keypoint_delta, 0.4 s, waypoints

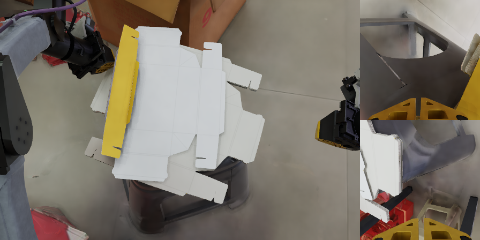R 273 612 192, -49 87 10, 84 50 -20, 0. L -172 706 407, 54 82 19, 76 -57 31, 0. Camera 700, 0 94 34, 100 0 0

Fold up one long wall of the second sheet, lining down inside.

L499500492501500499501500499
